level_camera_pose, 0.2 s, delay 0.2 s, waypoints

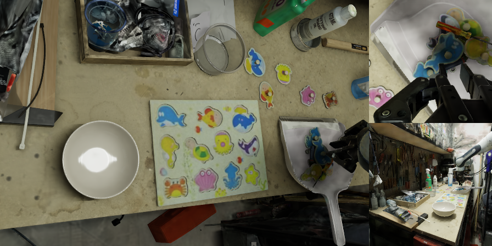R 777 637 87, 17 99 -3, -53 7 -85, 26. Camera 715, 47 87 16, 88 -48 0
R694659272517599497447507415026

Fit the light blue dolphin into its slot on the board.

R696665270526597499488502401026
